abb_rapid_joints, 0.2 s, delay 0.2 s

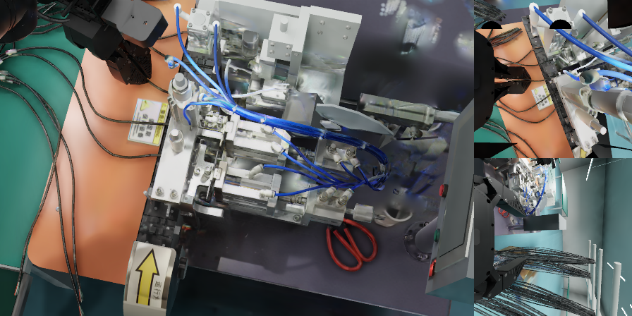R joints 74 -8 -4 -145 -6 -10 3, 271 -235 224, 96 13 -25, 13 -99 0, 108. L joints 102 135 59 -38 33 -23 -56, 500 379 17, 4 -27 -96, -99 9 -6, 3. Camera 164 41 1114, 25 13 -96, 46 -89 0
T_ROB_R: MoveAbsJ [74.3,-8.0,-4.5,-145.4,-6.3,-10.3,2.9], vmax, fine, tool0;
T_ROB_R: g_MoveTo 107.8;
T_ROB_L: MoveAbsJ [102.0,135.2,58.6,-38.4,32.6,-23.1,-55.6], vmax, fine, tool0;
T_ROB_L: g_MoveTo 3.1;

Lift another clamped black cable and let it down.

T_ROB_L: MoveAbsJ [97.0,132.2,57.9,-45.7,31.7,-19.3,-56.7], vmax, fine, tool0;
T_ROB_L: g_MoveTo 0.0;
